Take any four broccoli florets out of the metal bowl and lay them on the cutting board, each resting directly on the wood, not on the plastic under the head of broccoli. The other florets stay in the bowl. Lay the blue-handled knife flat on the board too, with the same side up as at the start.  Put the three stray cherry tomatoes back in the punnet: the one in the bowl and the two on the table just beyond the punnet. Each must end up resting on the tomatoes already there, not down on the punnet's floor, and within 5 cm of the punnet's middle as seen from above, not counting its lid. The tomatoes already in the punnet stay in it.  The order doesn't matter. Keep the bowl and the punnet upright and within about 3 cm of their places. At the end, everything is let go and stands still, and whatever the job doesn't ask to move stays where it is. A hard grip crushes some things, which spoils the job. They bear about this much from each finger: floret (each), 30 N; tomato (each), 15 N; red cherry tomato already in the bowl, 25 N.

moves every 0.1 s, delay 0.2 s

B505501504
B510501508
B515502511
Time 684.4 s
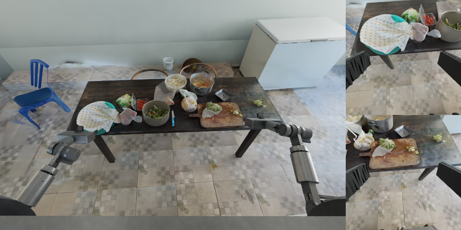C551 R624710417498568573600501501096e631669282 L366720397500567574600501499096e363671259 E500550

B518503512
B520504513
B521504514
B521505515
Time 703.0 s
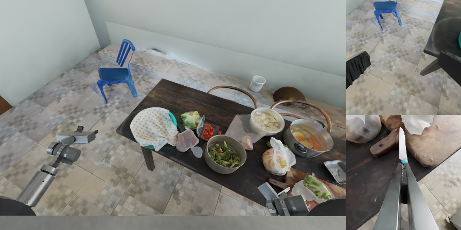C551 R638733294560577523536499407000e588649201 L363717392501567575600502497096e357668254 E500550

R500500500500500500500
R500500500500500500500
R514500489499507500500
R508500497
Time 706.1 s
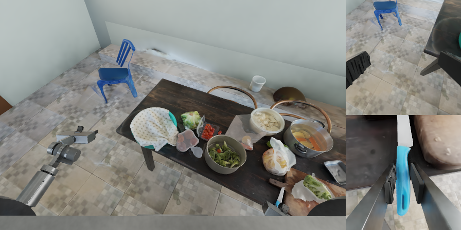C551 R637754291537578550581500441020e625645189 L363717392501567575600502497096e357668254 E500550

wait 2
R500488500
R500476500
R507467496500506501490
R514462493500511502490
R529476488499523504490
R542491483498534505490
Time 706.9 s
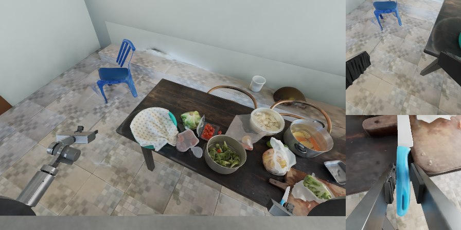C551 R640740290540579547575501434020e625643187 L363717392501567575600502497096e357668254 E500550

R544496483498537506490
R545497483499537506490
R553498481499533505490e491517522
R560498479499528504490e506514520
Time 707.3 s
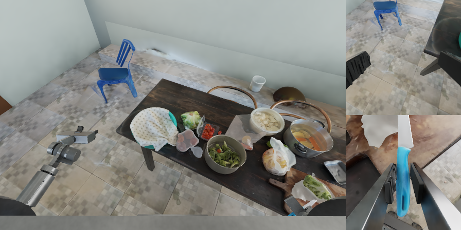C551 R659737281551584518529503404019e619647191 L363717392501567575600502497096e357668254 E500550

R563498479499527504490
R563499479499527504490
R555506482500522503490
R546513485500517502490
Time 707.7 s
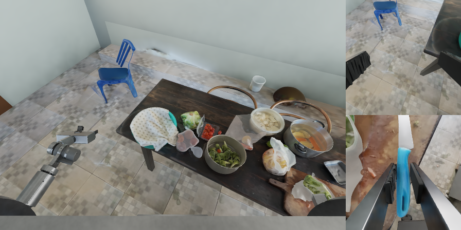C551 R685736271547588494487501401018e623652200 L363717392501567575600502497096e357668254 E500550

R530518489499509501500
R518522494
R500500500
R500500500
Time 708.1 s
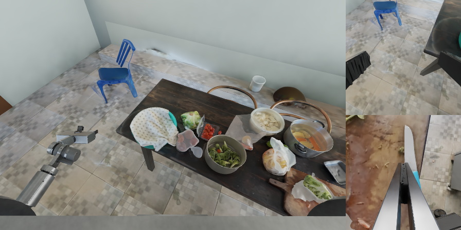C551 R699744266544589487472500404000e629655206 L363717392501567575600502497096e357668254 E500550

R504508499
R502503499
hold
hold
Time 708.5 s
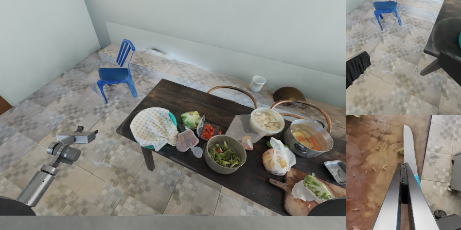C551 R699744266544589487472500404000e628656206 L363717392501567575600502497096e357668254 E500550

R496493499499499493536
R491485499498498487536
R482475499496496479516
R478466499494495472500
R473463500494494470500
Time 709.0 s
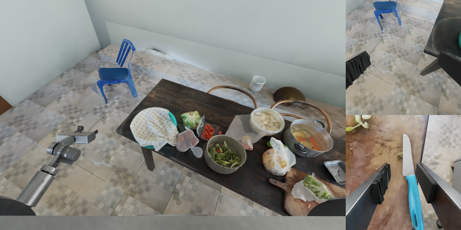C551 R697736265563576485475501403036e619655205 L363717392501567575600502497096e357668254 E500550

R472461500494494469500
R474466500494495472500
R478470501495495475500
R484479501496496482500
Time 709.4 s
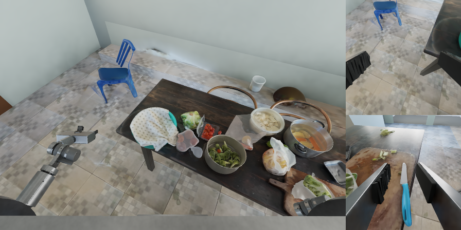C551 R687719265591538486484501401036e602655205 L363717392501567575600502497096e357668254 E500550

R489487501497498488500
R495494500499499494500
Re506501498
Re506501498
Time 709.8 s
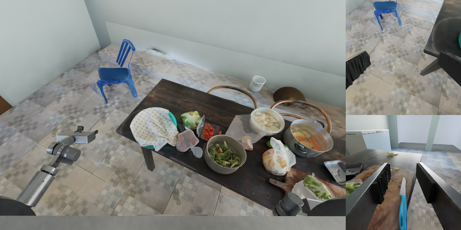C551 R682712265597519488488500401036e597655207 L363717392501567575600502497096e357668254 E500550

hold
hold
hold
R500507500e500507500 L500507500e500507500
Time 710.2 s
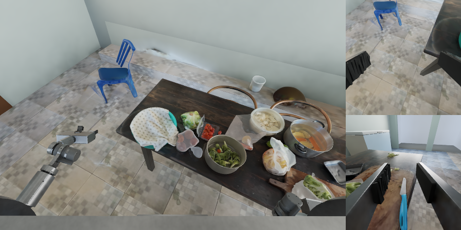C551 R682712265598519488488500401036e598656207 L363717392501567575600502497096e357669254 E500550

R500514500e500514500 L500514500e500514500
R500518500e500518500 L500518500e500518500
R500518500e500518500 L500518500e500518500
R500518500e500518500 L500518500e500518500
R500518500e500518500 L500518500e500518500
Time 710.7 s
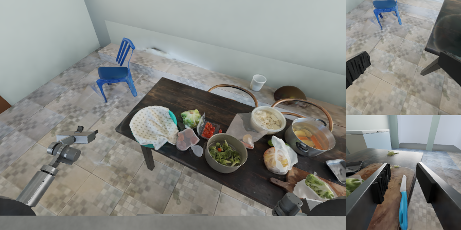C551 R687714267597519488488500401036e604657210 L369719396502567575600502496096e363670258 E500550

R500518500e500518500 L500518500e500518500
R500518500e500518500 L500518500e500518500
R500518500e500518500 L500518500e500518500
R500518500e500518500 L500518500e500518500
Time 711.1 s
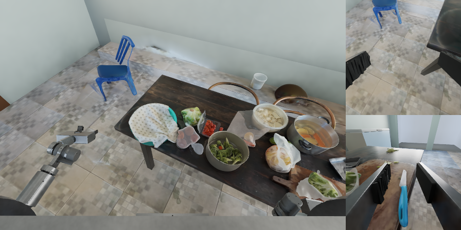C551 R690715272598519489489500401036e607658214 L371720398501567575600502497096e366671260 E500550

R500518500e500518500 L500518500e500518500
R500518500e500518500 L500518500e500518500
R500518500e500518500 L500518500e500518500
R500512500e500512500 L500512500e500512500
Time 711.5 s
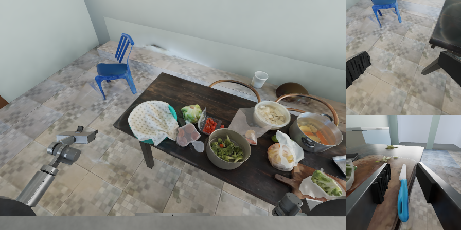C551 R689716266598519489488500401036e606658208 L369720392501567575600502497096e365671254 E500550

R500506500e500506500 L500506500e500506500
R500503500e500504499 L500502500e500504500
R500503500e500504499 L500502500e500505500
R500503500e500505499 L500503500e499506500
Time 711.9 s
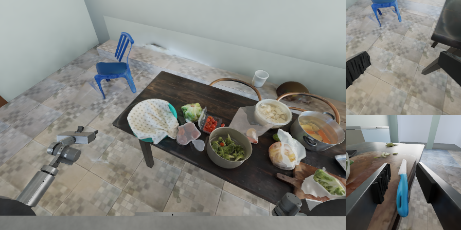C551 R686714268598519488488500401036e603656210 L367718395501567574600502497096e362669257 E500550

R500504500e500504499 L500504500e499504500
R500503500e500503500 L500503500e500504500
R500503501e500504499 L500503500e500505500
R500503501e500505499 L500503500e500505500
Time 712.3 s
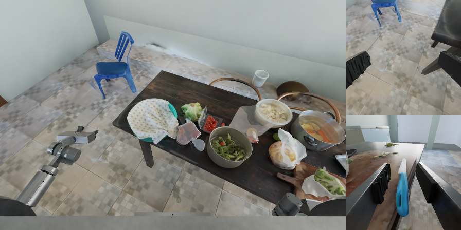C551 R682715264597519487487500401036e599658207 L365720395502567574600502496096e358671257 E500550

R500503500e500504499 L500503500e500504500
R500503500e499503499 L500503500e500503500
R500503500e499504499 L500503500e500504500
R500503500e500504498 L500503500e499505500
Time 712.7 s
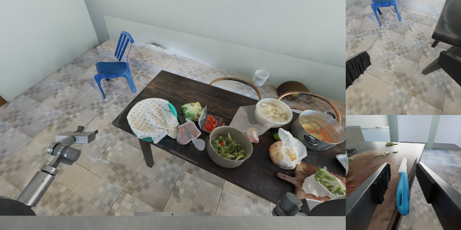C551 R682715264597519487487500401036e599658207 L365720394502567574600502496096e358671257 E500550

R500503500e500505498 L500503500e499506500
R500504500e500504499 L500504501e500505500
R500503500e500503499 L499503500e500504500
R500503500e499504499 L500503500e499505500
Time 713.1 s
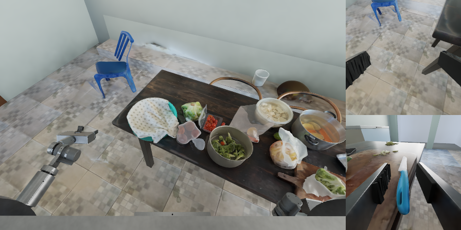C551 R691716269598519489488500401036e608659211 L372721395501567574600502497096e367672257 E500550

R500503500e499505498 L500503500e499506500
R500503500e500504499 L500503500e500505500
Re500502499 Le500503500
Re500502499 Le500502500
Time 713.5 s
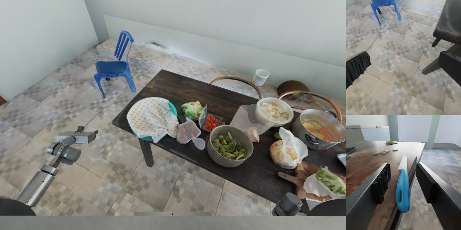C551 R691716269598519489488500401036e608658211 L372720395501567575600501497096e367671257 E500550

Re500502499 Le500502500
Re500502499 Le500502500
Re499502499 Le500502500
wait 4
R500502500
R500503500
R500503500
R500503500
R500503500
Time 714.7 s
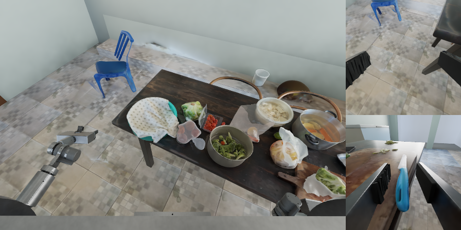C551 R691717269598519489489500401036e608659211 L372721395501567574600502497096e367671257 E500550

R500503500500501500500
R500503501e507503501
R500503501e508502500
R501503501
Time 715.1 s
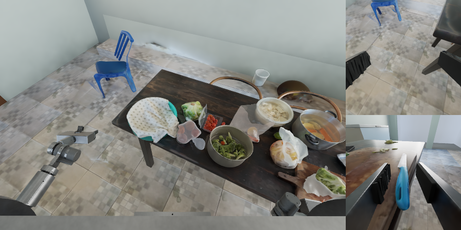C551 R691718269597519488487500401036e609659212 L372721395501567574600502497096e367671257 E500550

R500503500
R500503500
R500503500
R500503500501501501500
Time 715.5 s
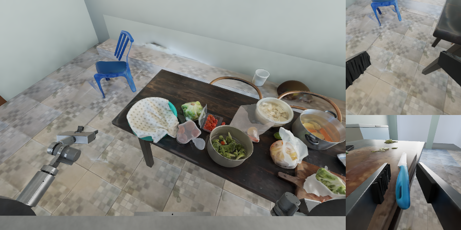C551 R691719269597519488488499401036e610660212 L372721395501567574600502497096e367671257 E500550

R500503500
R501503500
R501504500
R500502500
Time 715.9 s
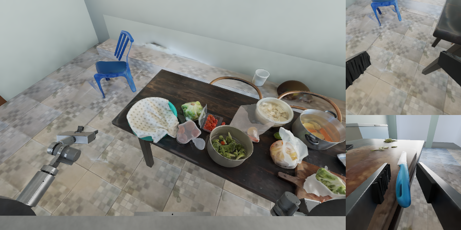C551 R691719269597520487487500401036e610660213 L372721395501567574600502497096e367671257 E500550

R500502501
R500503500
R500503500
R500503500
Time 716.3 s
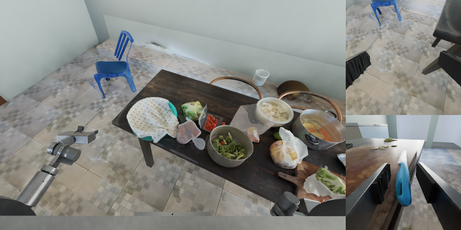C551 R691720269597520487487500401036e611660213 L372721395501567574600502497096e367671257 E500550

R500503500
R500503500
R500502500
R500502500
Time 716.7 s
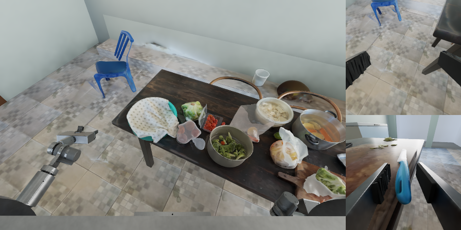C551 R691721269597520487487500401036e611660214 L372721395501567574600502497096e367671257 E500550

R500503500
R500503500
R500503500
R500503500
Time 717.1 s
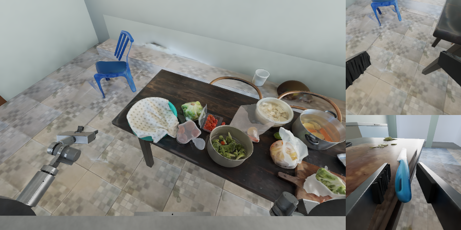C551 R691722269597520487487500401036e611661214 L372721395501567574600502497096e367671257 E500550

R501502500
R501502500
R500503500
R500503500
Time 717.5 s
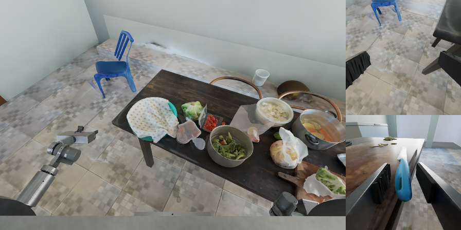C551 R691723269597520487487500401036e611661214 L372721395501567574600502497096e367671257 E500550

R500502500
R500502500
R500503500
R500503500
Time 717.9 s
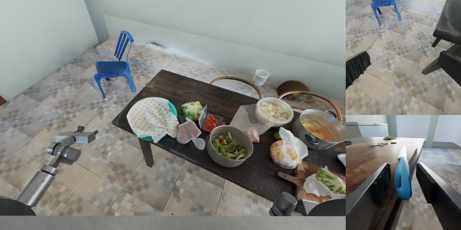C551 R691724269597520487487500401036e611661215 L372721395501567574600502497096e367671257 E500550

R500502500
R500500500
hold
hold
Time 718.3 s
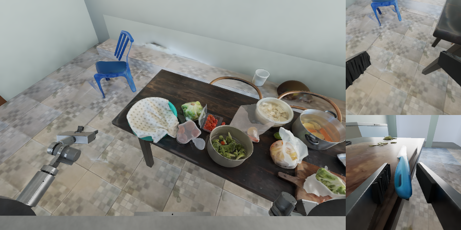C551 R691724269597520487487500401036e611661215 L372721395501567574600502497096e367671257 E500550

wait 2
R500501500500500500495
R500501500500500500495
R500500500500500500491
R500500500500500500491
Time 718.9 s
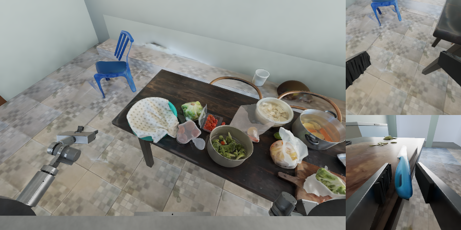C551 R691724269597520487487500401033e611661215 L372721395501567574600502497096e367671257 E500550

R500501500500500500491
R500501500500500500491
R500500500500500500491
R500500500500500500495
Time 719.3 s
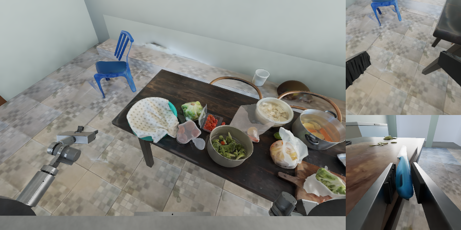C551 R691724269597520487487500401020e611661215 L372721395501567574600502497096e367671257 E500550

R500501500500500500495
R500501500500500500495
R500501500500500500505
hold
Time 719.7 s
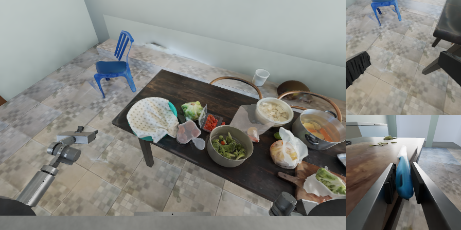C551 R691724269597520487487500401020e611661215 L372721395501567574600502497096e367671257 E500550

hold
R501491502
R502481503
R507482503500492499500
R512487504501484497500
R519493502502473495500
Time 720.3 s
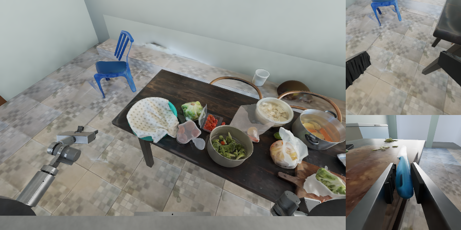C551 R693718271598519492492500400020e615658209 L371721394501567574600502497096e367671257 E500550

R524498501502465494500
R525499498501463494500
R525499498501463493500
R524499498500463493500
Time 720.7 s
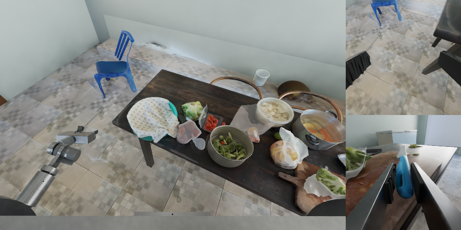C551 R702716272591511539539504408020e634647193 L372721395501567574600502497096e367671257 E500550

R523499500500463493500e582476504
R515500499488479483500e548490509
R506500501477495473500
R502501500477500471500
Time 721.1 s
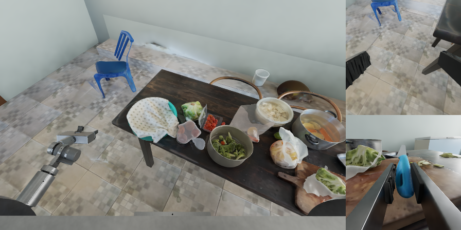C551 R711715271565503576576487436020e659638188 L372721395501567574600502497096e367671257 E500550

R502501499477499471500
R502501499477499471500
R502501499477500471500
R502501499477500471500
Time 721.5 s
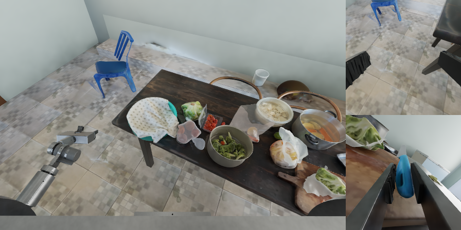C551 R711715271565501576558434451020e658639189 L372721395501567574600502497096e367671257 E500550

R502501498477500471500e499504503
R502501499477501471500e499504503
R501501500477501472500
R502501499477501472500
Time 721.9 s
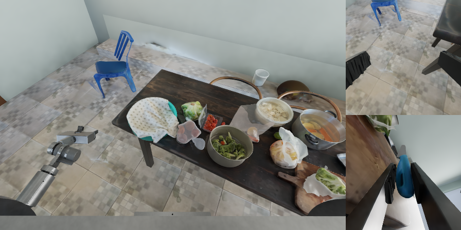C551 R712715271565499576519404482020e656640190 L372721395501567574600502497096e367671257 E500550

R502501499477501471500
R502501499477501471500
R502501498477501471500
R502501498477502471500
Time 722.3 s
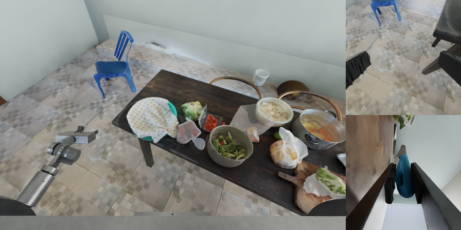C551 R713716271565497576480403513020e653642190 L372721395501567574600502497096e367671257 E500550

R502502499478502471500
R502502499478502471500e498505505
R502501499477503471500e499504504
R501501500477503472500
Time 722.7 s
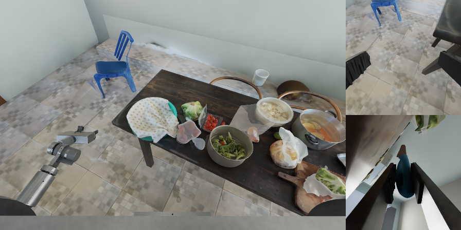C551 R714716270565494576438438548020e649645192 L372721395501567574600502497096e367671257 E500550

R502501499477503472500
R502502499480502475500
R501503499483502478500
R501502500491501488500
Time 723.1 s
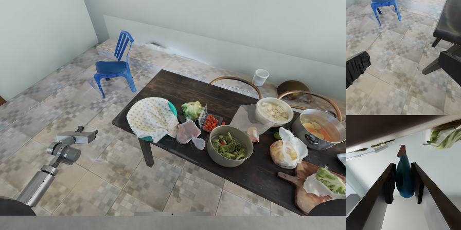C551 R714716270565492576424487564020e648646194 L372721395501567574600502497096e367671257 E500550

hold
hold
hold
hold
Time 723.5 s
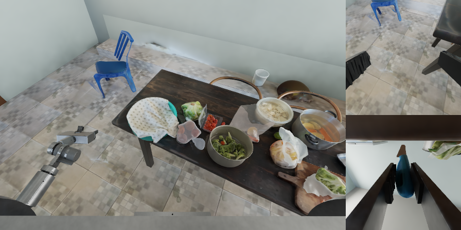C551 R715717270565491576424500565020e647648196 L372721395501567574600502497096e367671257 E500550

R500507500
R500514499
R499513500
R499510501
R500505501500500501514
R500501501500500500509
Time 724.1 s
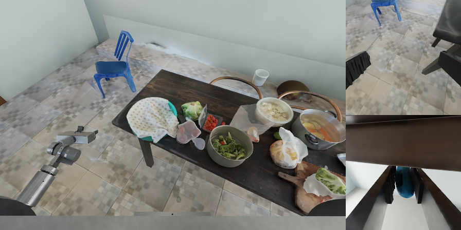C551 R715721269565491576424500565020e647651199 L372721395501567574600502497096e367671257 E500550

hold
hold
R494495493
R488490486
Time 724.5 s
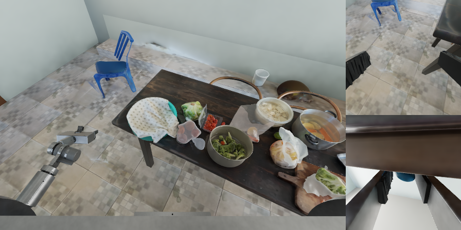C551 R715721269565491576424500565029e646651198 L372721395501567574600502497096e367671257 E500550

R489484485
R491478488
R495487493
R499498497
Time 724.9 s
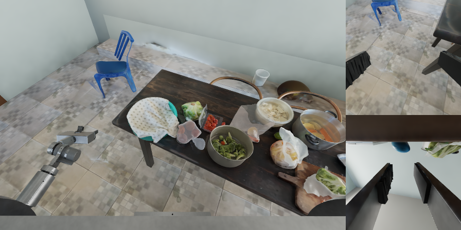C551 R710714265564491576424500565029e645647193 L372721395501567574600502497096e367671257 E500550

hold
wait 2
R500493500e500492499 L500494500e500494500
R500486500e500485499 L500487500e500487500
R500482500e499481499 L500482500e500482500
